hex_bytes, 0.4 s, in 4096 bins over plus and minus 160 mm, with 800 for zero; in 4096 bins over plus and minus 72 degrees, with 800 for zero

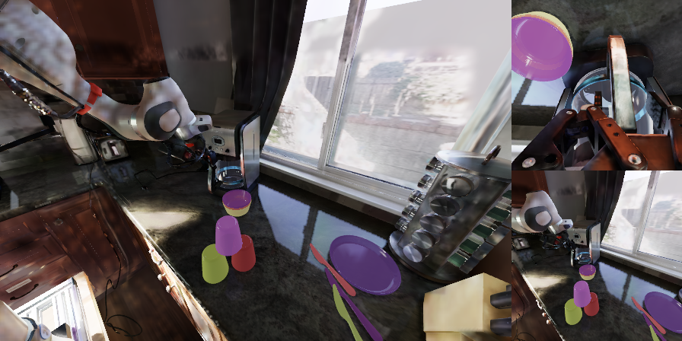R -191 323 634, 22 92 32, -82 0 57, 52. Camera 504, 0 48 88, 100 0 0

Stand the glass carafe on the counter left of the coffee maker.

7BB80384B800800800666
